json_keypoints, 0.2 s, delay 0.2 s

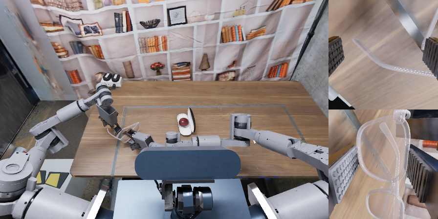R 438 220 77, 57 67 -47, 31 35 88, 46. L 490 316 77, 9 10 -99, -64 -76 -13, 75. Camera -147 36 917, 68 -1 -73, -1 -100 0
{"right": {"points": [369.6, 138.7, 133.6, 428.0, 208.0, 48.4, 448.4, 231.0, 106.3]}, "left": {"points": [478.8, 303.9, 196.2, 459.4, 279.8, 70.9, 520.0, 352.0, 83.7]}}

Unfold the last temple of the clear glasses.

{"right": {"points": [373.2, 137.4, 135.2, 433.2, 207.4, 52.7, 451.8, 228.1, 105.5]}, "left": {"points": [513.9, 250.0, 200.5, 494.3, 224.4, 75.2, 556.0, 298.1, 88.0]}}
